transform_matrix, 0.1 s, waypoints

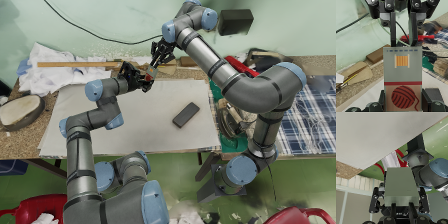R 455 64 409, -57 59 -58, -72 -70 0, 21. L 425 96 341, 59 -61 -53, -72 -70 1, 48. Camera -186 36 1078, 50 -3 -87, -4 -100 1
right matrix: 0.405 -0.716 -0.569 0.455 -0.412 -0.698 0.586 0.064 -0.816 -0.002 -0.578 0.409; gripper: 0.021
left matrix: 0.374 -0.717 0.588 0.425 -0.372 -0.697 -0.613 0.096 0.850 0.010 -0.527 0.341; gripper: 0.048

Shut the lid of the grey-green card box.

right matrix: 0.402 -0.717 -0.570 0.464 -0.414 -0.697 0.585 0.044 -0.817 0.001 -0.577 0.427; gripper: 0.020
left matrix: 0.380 -0.717 0.584 0.425 -0.381 -0.697 -0.608 0.094 0.843 0.009 -0.538 0.340; gripper: 0.007
